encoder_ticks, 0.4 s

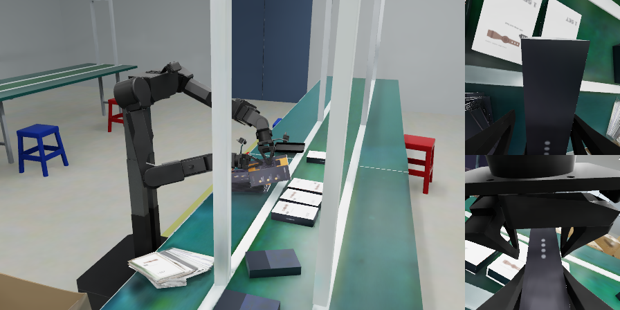R joints -17 9 37 -89 10 -23 19, 534 -60 187, 99 15 -1, 14 -92 37, 34. L joints 65 -5 -67 70 95 63 -46, 571 -47 192, 32 -35 -88, 15 -90 41, 59. Camera 993 -1665 832, -32 88 -34, 94 34 0
1854,2146,2467,1038,2162,1790,2267,34,2784,1995,1287,2840,3127,2763,1525,59

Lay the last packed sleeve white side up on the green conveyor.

1867,2162,2417,1037,2030,1823,2227,0,2810,1928,1303,2969,3139,2827,1501,99
